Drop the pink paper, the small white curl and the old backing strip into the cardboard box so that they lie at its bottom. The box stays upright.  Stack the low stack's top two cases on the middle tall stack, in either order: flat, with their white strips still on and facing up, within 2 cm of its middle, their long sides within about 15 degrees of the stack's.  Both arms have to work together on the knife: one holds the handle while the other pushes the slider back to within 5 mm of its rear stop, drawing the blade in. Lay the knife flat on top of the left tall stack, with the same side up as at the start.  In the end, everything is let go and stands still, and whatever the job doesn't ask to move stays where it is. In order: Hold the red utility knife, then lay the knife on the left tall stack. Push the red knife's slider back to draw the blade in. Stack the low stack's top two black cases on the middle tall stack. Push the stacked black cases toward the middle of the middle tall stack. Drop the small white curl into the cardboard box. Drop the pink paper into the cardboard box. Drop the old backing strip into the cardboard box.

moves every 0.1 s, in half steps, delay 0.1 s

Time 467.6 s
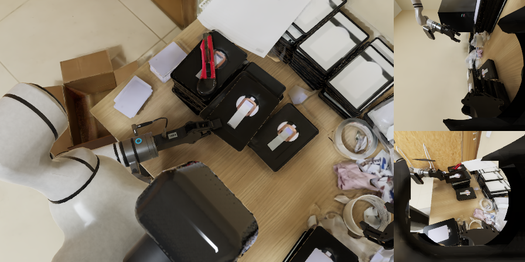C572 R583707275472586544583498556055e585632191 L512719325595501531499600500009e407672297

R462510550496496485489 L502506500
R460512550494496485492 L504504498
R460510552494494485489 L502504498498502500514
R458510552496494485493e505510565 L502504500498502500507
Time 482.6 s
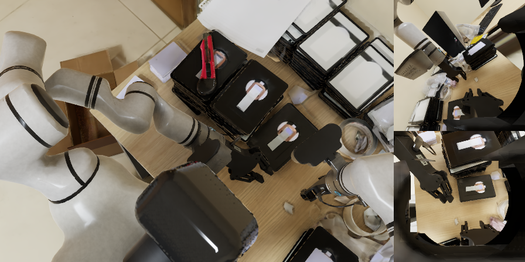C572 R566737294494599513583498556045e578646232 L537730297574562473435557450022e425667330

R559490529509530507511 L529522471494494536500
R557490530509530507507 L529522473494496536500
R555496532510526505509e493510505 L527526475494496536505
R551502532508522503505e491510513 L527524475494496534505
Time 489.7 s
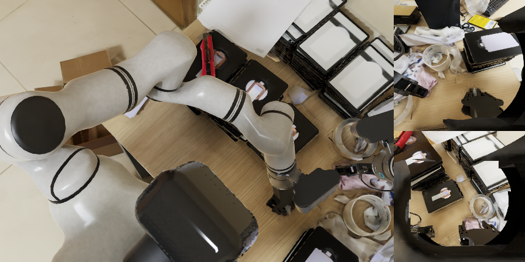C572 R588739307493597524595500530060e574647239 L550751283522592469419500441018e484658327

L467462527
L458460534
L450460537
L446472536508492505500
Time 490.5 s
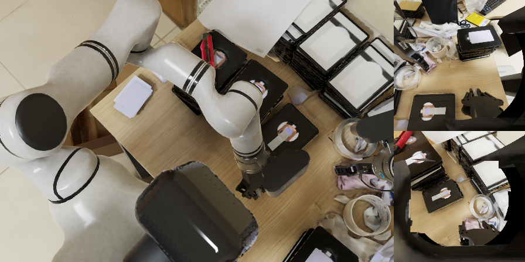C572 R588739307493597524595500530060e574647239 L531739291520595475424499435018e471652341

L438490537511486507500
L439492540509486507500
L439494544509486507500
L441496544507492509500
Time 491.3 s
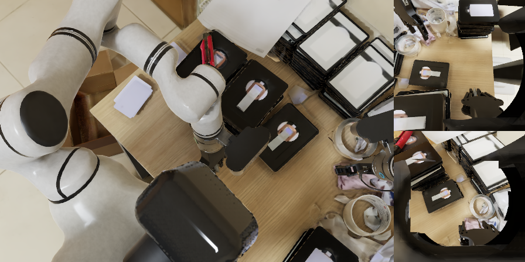C572 R588739307493597524595500530060e574647239 L507736305509598485433495426018e457648348

L447498546503498512500
L447498546500498514500
L446500548500498514500
L444500548501498512500
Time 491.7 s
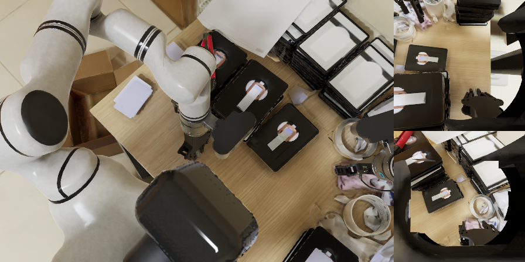C572 R588739307493597524595500530060e574647239 L496736313500599486433490426018e451644350

L445498546501498512500
L445498546503496512500
L445500544503496512500e468494502
L441500542505498511500e458494499
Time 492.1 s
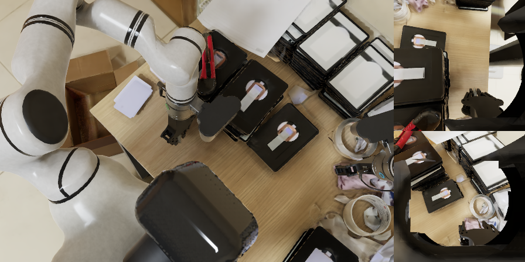C572 R588739307493597524595500530060e574647239 L486736322492599487434485426018e445640352

L439500540505496507500
L441500542508496503500
L443500544510496503500
L441498540510496503500
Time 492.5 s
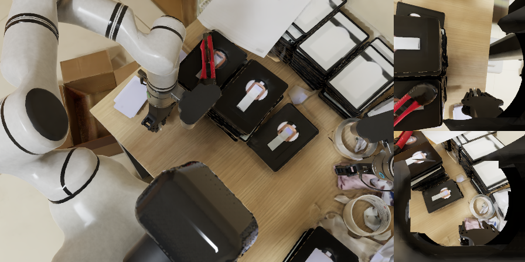C572 R588739307493597524595500530060e574647239 L474736330488599491437485424018e436638351

L441498540508496503500
L439500540508496503500
L439500540510496503500
L438500537510498505500
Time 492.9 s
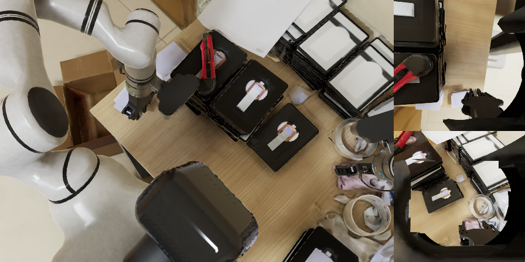C572 R588739307493597524595500530060e574647239 L462736337486599496438489422018e427633350

L439498540508498505500
L439498540508496503500e452484481
L439498540510494503500e452486479
L436502535508496505500
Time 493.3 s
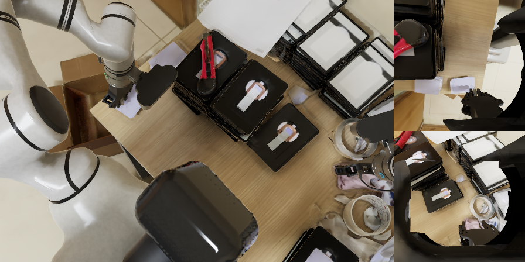C572 R588739307493597524595500530060e574647239 L451736345484599502440492420018e418629347

L442502536508498503500
L441504540510496503500
L439506540510496503500
L439510540508496503500
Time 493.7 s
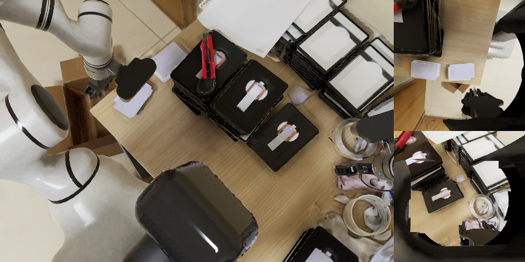C572 R588739307493597524595500530060e574647239 L439737352482598507441495419018e411626344

L440512538506496505500
L441514538504496504500
L445516538504496502500
L446518536504496502500
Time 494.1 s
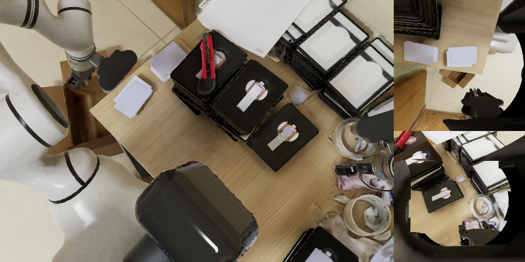C572 R588739307493597524595500530060e574647239 L428740360479597510443496418018e407624341

L446520534504496502500
L446522534e482514484
L448524533502496500500e484518484
L448524531502494502500
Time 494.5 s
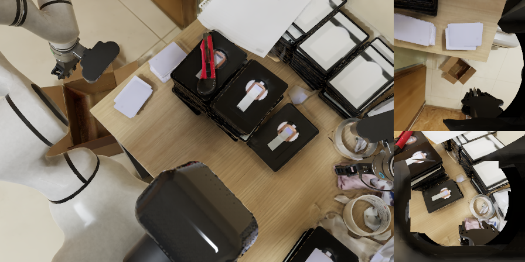C572 R588739307493597524595500530060e574647239 L417744368477597513444498417018e404626339

L450524531504496502500
L452524533504496500500
L448526531502496500500
L454522531502496500500
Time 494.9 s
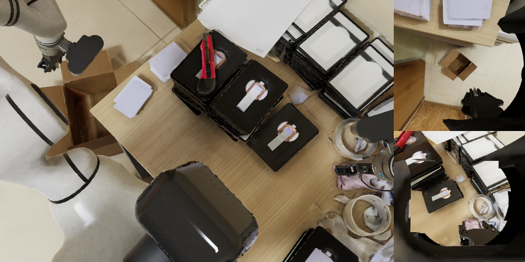C572 R588739307493597524595500530060e574647239 L406749376475596515446499416018e403629337

L463520524502496500500
L474516519
L487510509502498500500
L489508509
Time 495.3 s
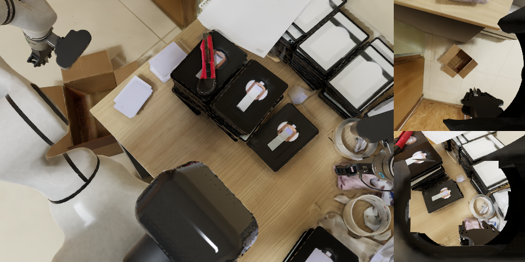C572 R588739307493597524595500530060e574647239 L398752381474595515448499415018e403633337

L487510511
L485508510502498500500
L493506509
L493506509
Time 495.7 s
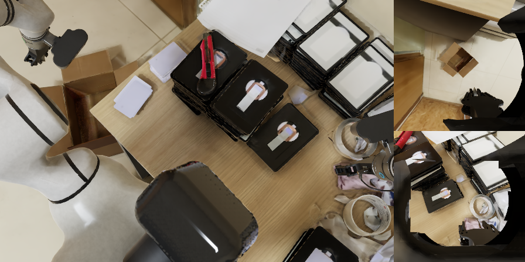C572 R588739307493597524595500530060e574647239 L395753382473595516448500415018e403634336

L491506511
L493506509500498500500
L493504507
L500504504
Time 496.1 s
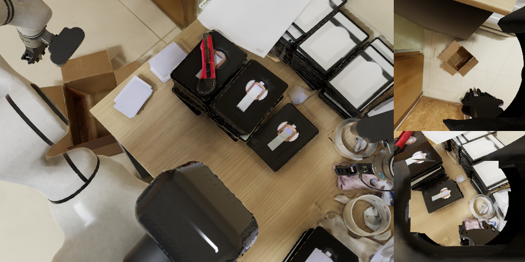C572 R588739307493597524595500530060e574647239 L393754384473595516448500414018e404636336

hold
hold
hold
hold
R500506500 L500498502502500500514
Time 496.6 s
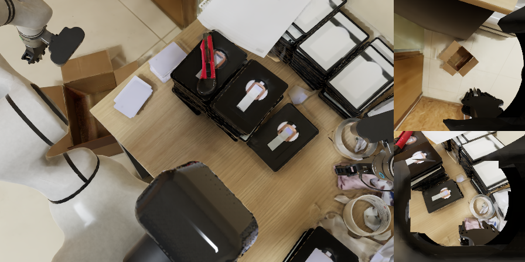C572 R588739307493597524595500530060e574647239 L393755384473595516448500414018e404637337

R500512500
R500512500
R500512500 L496498500500500500512
R498514502 L498500500500500500511
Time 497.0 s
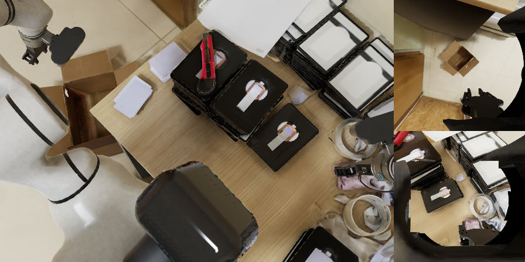C572 R588741306493597524595500530060e574648239 L393755384473595516448500414032e404637337

R498512502 L500500502500498500507
R498512502
R498512502500502502500
R496510502
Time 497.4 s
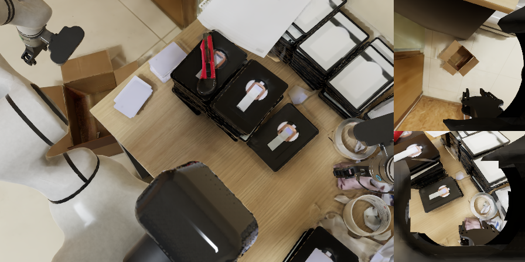C572 R588744306493597524596500530060e572649240 L393755385473595516449500414041e404636337

R498510504
R498512504
R498510504
R496510504
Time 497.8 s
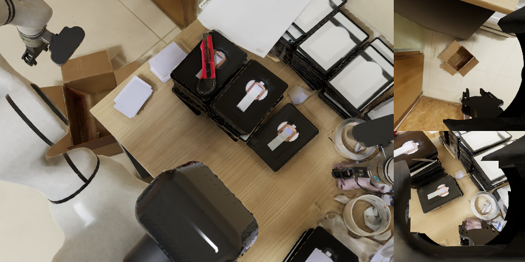C572 R588746306492597524596500529060e571649242 L393755385473595516449500414041e404637337

R498512502
R498512502
R498508502
R498508504
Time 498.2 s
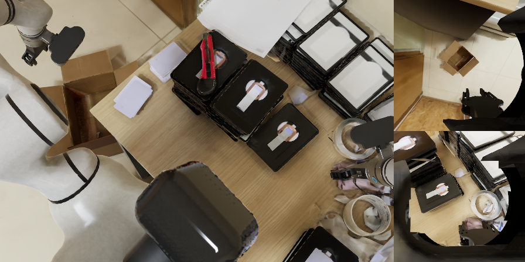C572 R588749306492597524596500529060e570650243 L393755385473595516449500414041e404637337

R498504502
hold
hold
R504502496
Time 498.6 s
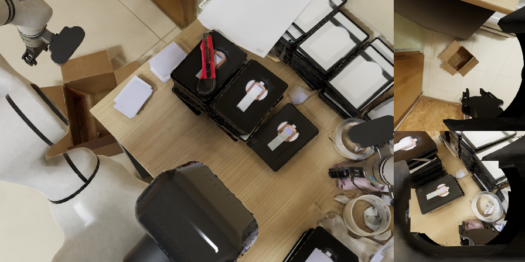C572 R587749307492597524596500529060e569650244 L393755385473595516449500414041e404637337

R502502498
hold
R498498504
hold
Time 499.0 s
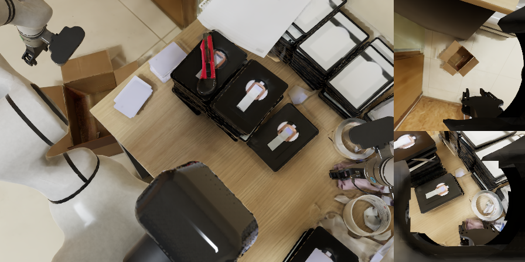C572 R588750307492597524596500529060e569650244 L393755385473595516449500414041e404637337

hold
hold
R500500500500502500460
R500500500500502500460
R502502498500500500460
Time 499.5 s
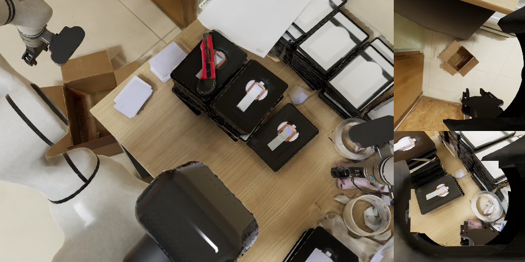C572 R587749307492597524596501529049e569650244 L393755385473595516449500414041e404637337

R504502496500500500460
R500500498500500500460
hold
hold
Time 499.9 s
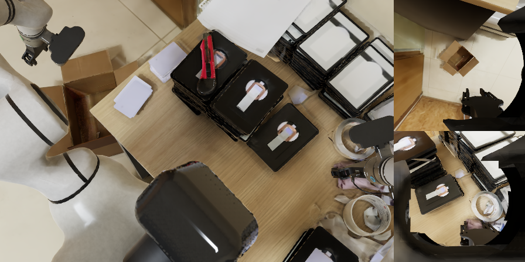C572 R587749307492597525596500529049e569650243 L393755385473595516449500414041e404637337

hold
hold
R490474497 L518490486
R481450494 L537482472498502498500
R477446487 L540474470496506498506
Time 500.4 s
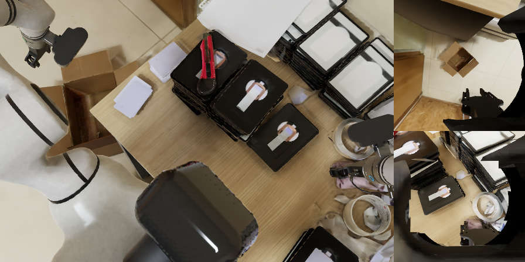C572 R585746307492597525596501529049e571650240 L397754382474595515449500414041e404635337

R478454481 L531472471498504500506
R464468480500490498490 L535474472498504500506
R458482475500480498490 L538474470
R449494470498478500490 L537474472498504500500
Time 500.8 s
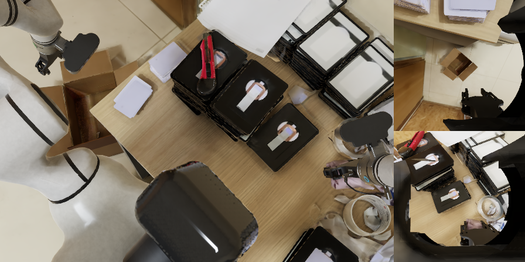C572 R578737304491597525594500534049e577649232 L406750375476596514448499415047e403630337

R445498470500480500490 L541474472
R439500471500480500490 L539474472498504500505
R441502469498480500490 L541474472496504500505
R441500471500478500490 L541474474498504498506
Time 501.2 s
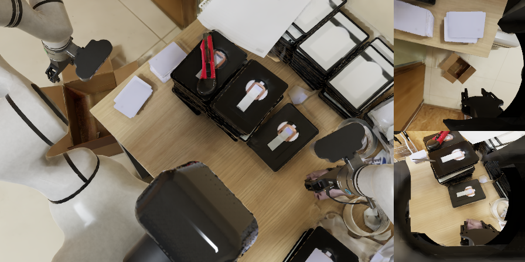C572 R566737298488597522588500548049e578650227 L415745368477597512446498416051e403626338

R441500471500478500490e494520481 L543476473e498496500
R443500470500480500490e494520485 L540476470498504500500e500500500
R437500473500478502490 L540480466
R437500473500478500490 L546482467496502498505
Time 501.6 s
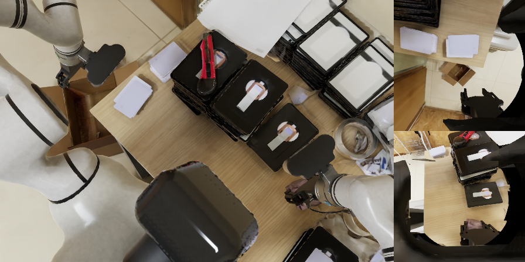C572 R554737292484597520579500561049e577653224 L423740362478597511444497417055e404625338

R437500473500478500490 L549482471496504496505
R438504475500478500490 L546484469496504498505
R442506480500478500490 L548486469
R447510488500484502490 L550488467496504498500
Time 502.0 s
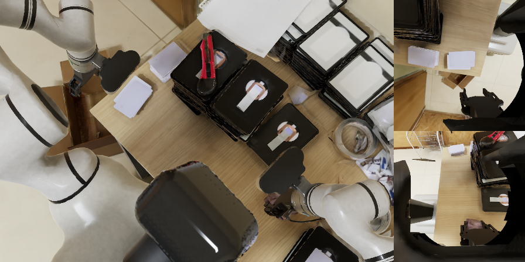C572 R541737287482597517569500573049e576655224 L433737356480598509443496418060e407625341

R451514493500490502490 L552490467494504495500
R456520501 L550492467492502497500
R455526507 L554494466492504497500
R460530512e470530513 L554498466492504495500
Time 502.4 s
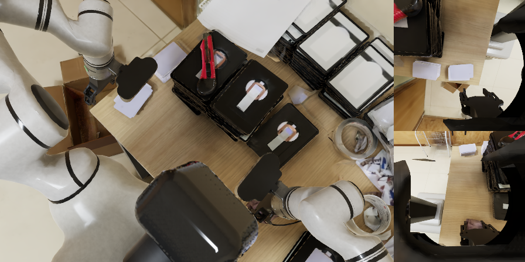C572 R532741286480597515564501577049e573658226 L443735349482598505441494419061e411628344

R460530512 L554500466492504495500e527532511
R469528509 L554500466492504497500e531534511
R475524507 L554500464490504497500
R487518505 L554500466492502497500
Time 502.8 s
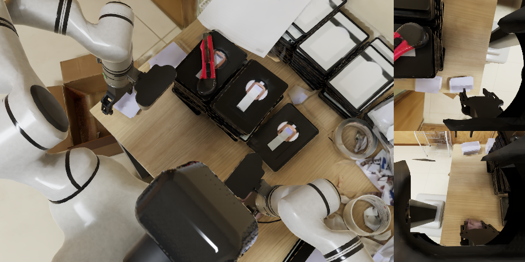C572 R526747287480597515564501577049e569663228 L453734343484599501439491421061e417634346

R492512503 L554500468492502497500
R498506502 L554502466492504497500
R496502502 L552502466492502497500
R496500502502500500514 L552500464492502495500
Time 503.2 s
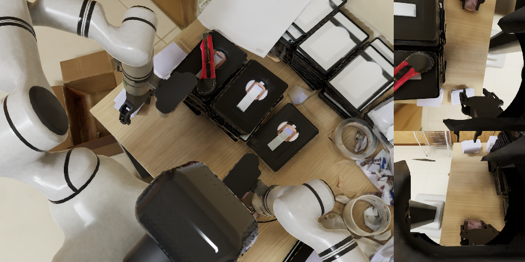C572 R525749288480597516564501577049e567664229 L464734336486599496438488422061e426638349

R498500502502500500510 L552500466492502495500
R498498500500500500511 L552500466492504497500
L552500466492504497500
R498494502 L552502464492504497500e543530497
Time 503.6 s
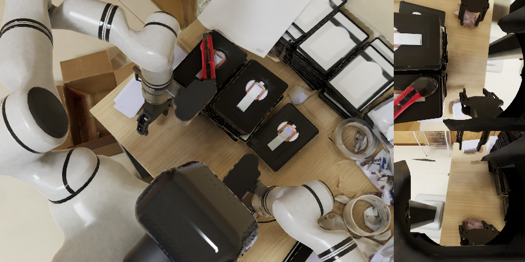C572 R525749288480597516564500577060e567664228 L475734330489599491437486424061e434642350

R498490502 L550502463492502497500e543530495
R498462502 L547502461495500493500
R502436500 L544502465497500492500
R504454502 L528502479497502494500
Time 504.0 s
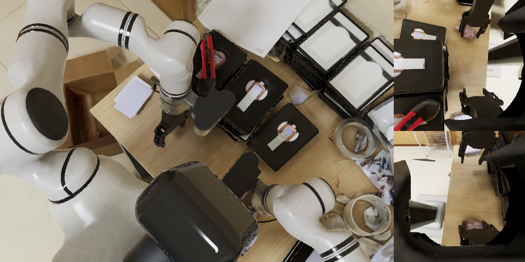C572 R525744288480597516564501577061e569662229 L484735322492599486436484425061e441647349

R515460492502500500500 L528502479497500492500
R522444480504502502500 L535502474499498490500
R520460486 L527500477499500492500
R528470479502504502500 L525500479499500492500
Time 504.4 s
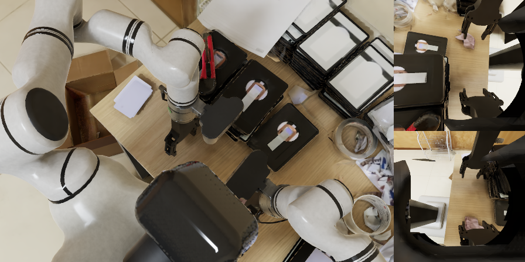C572 R527734286479596518564500577061e573658227 L490735318497599485435487425061e444649348

R536458470504504504500 L531502475499498490500
R537464472 L527502475497500490500
R535466472502504502500 L525502475497500492500
R538456468504504504500 L529504473499498490500
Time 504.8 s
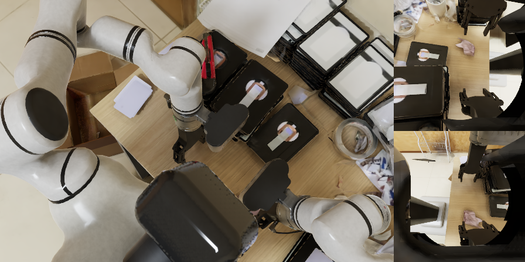C572 R533727281477595520566500575061e578654219 L496735313503599484435490425061e445652347

R537466472504506504500 L527502475499500492500
R538468470504506504500 L527502475497500492500
R540460466504504504500 L531502473497500490500e506524485
R537468472502504502500 L525502475499500492500
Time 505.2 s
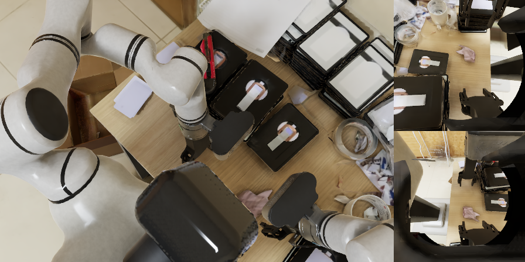C572 R540719276474594524568500574061e581650208 L501735309510598483435493424061e446654345

R539472472504504504500 L527502471499498492500
R544466467506502505500 L536502468497498488500
R553468462504504504500 L540502462498500486500
R552470464503502506500 L538504464497498488500
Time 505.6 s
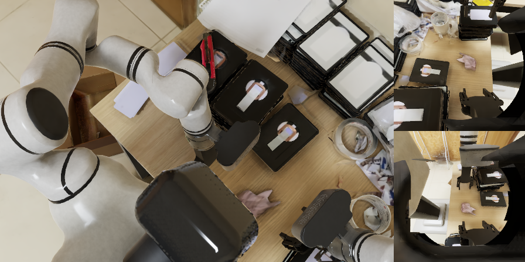C572 R548712270472592528568499573061e582645196 L508736303517597482435497424061e448659343

R554474464503502506500 L540504462497500488500
R552474464503504506500 L538504464497500490500
R550476463503504506500 L536506466
R544480469504502504500 L533506471
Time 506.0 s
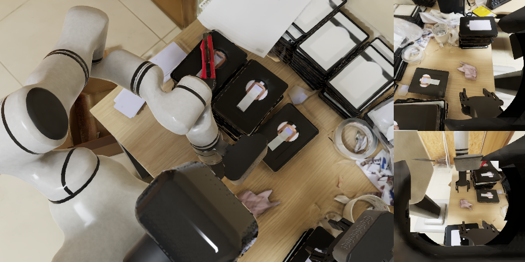C572 R559706263468589531569500573061e581640186 L515737296524595481436500423061e451663339

R528486479 L523502478
R511494489 L520504482
R502498496 L520506482
L520506480
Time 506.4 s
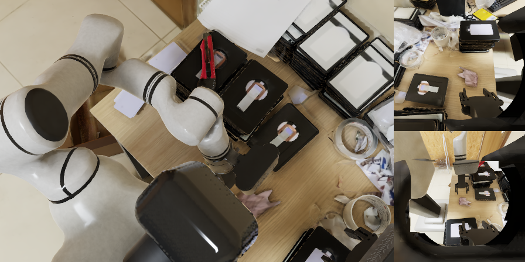C572 R564704260467589532569500572061e580638182 L520738292524595480436500423061e456665337

L511504489
L511502493
L511502491
L513502489
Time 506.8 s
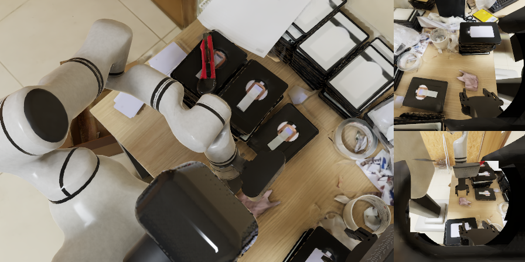C572 R564703260467589532569500572061e580638182 L523739289524595480436500423061e460666335

L511504491
L511504491
L511502491
L507502495
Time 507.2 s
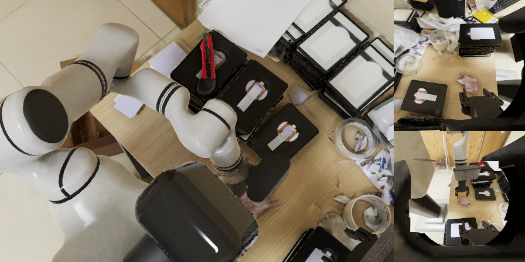C572 R564703260467589532569500572061e580638182 L525739287524595480436500423061e462666334

hold
hold
hold
L502506500
L502512500
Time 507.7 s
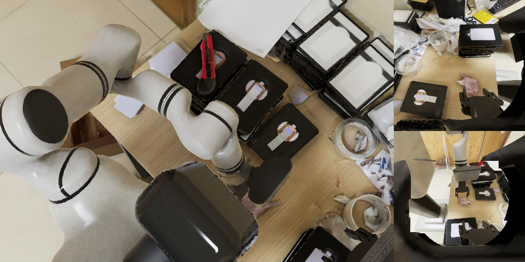C572 R564703260467589532569500572061e580638182 L525740287524595480436500423061e463666333

L500512500
L500512500
L500514500500502500500
L500512500
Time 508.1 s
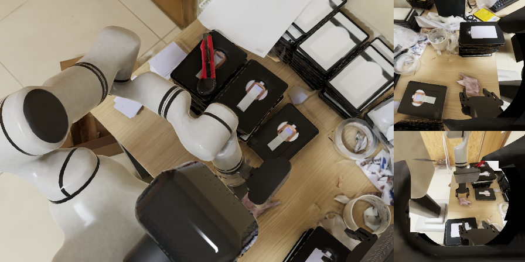C572 R564703260467589532569500572061e580638182 L525742287524595480435500424061e462667333

L500510500
L500512502
L500512502
L502512500500502502500
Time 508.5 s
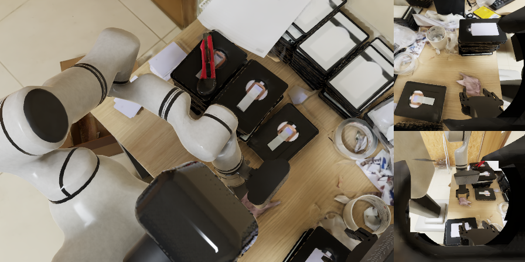C572 R564703260467589532569500572061e580638182 L525745287524595480435500424061e462668332

L502514500
L500510498
L498512498
L500514500
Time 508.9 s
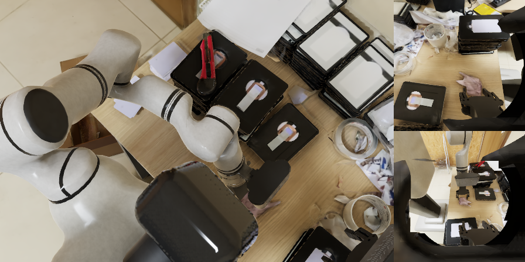C572 R564703260467589532569500572061e580638182 L525747288523595480434500425061e462668332

L500512500
L502508500
L500508500
L500506500
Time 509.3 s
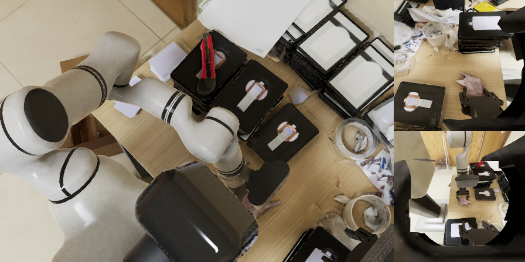C572 R564703260467589532569500572061e580638182 L526749288523595480434500425061e462669331

hold
hold
hold
L500500500500502498460
